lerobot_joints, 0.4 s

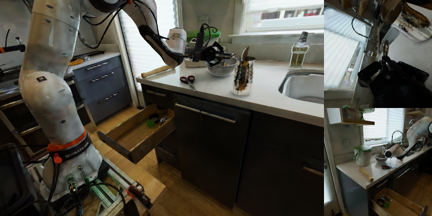R joints -5 32 -2 -99 -105 126 18, 762 -245 133, 50 -84 -22, -45 -3 -89, 14. Camera -81 -571 368, 60 62 -50, 66 -74 -13
{"j1.pos": -4.9, "j2.pos": 31.8, "j3.pos": -1.6, "j4.pos": -98.7, "j5.pos": -105.1, "j6.pos": 126.4, "j7.pos": 18.3, "grip.pos": 16}

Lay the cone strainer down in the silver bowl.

{"j1.pos": -4.5, "j2.pos": 35.1, "j3.pos": -1.7, "j4.pos": -96.9, "j5.pos": -106.1, "j6.pos": 125.2, "j7.pos": 20.1, "grip.pos": 0}
